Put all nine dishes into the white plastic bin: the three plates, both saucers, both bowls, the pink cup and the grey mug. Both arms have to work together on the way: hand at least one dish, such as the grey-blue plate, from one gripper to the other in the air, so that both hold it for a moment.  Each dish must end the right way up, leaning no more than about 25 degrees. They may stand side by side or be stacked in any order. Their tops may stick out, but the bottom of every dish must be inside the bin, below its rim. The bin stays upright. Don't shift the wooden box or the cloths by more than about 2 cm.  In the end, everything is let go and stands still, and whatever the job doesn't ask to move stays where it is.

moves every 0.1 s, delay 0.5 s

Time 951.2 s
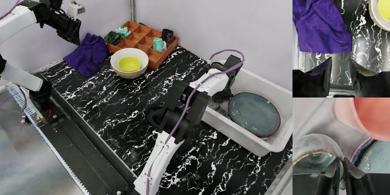C550 R574688406521585549596473505006 L418657469545574550576497436030

R501496511503498496514
R499497508502498497500
R498498507501498498500
R498499506501498498500
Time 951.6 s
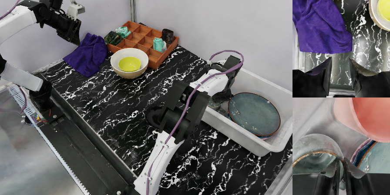C550 R575688406522584549596472505006 L418657469545574550576497436030

R497499506501498498500
R494479504
R490459503503499498500
R482445501503500497500
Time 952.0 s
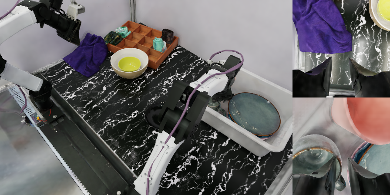C550 R575687407524583550595470505020 L418657469545574550576497436030

R476431502503500496500
R466433503504501493500
R459444503503502491500
R458462499501503491500
R457478495499504492506
R460484494499505492506
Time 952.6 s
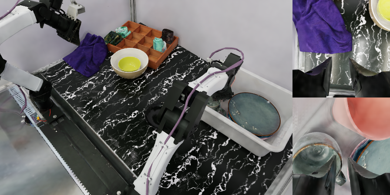C550 R574683407524583550595470505020 L418657469545574550576497436030

R461485493499506491505
R459484495500506490500
R458483496502506489500
R458486496502506489500
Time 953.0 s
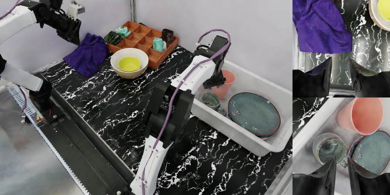C550 R562666408529579554593462505021 L418657469545574550576497436030

R459493495502506489500
R460496496502507489500
R461500495502507489500
R461501495502507489500
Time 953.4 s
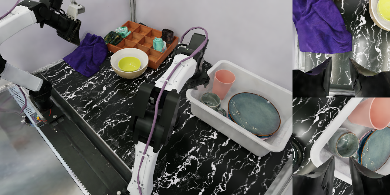C550 R548663406535579550590457505026 L418657469545574550576497436030

R462502494503507489500
R462503494503507489500
R465508492501507489500
R467513490498507489500
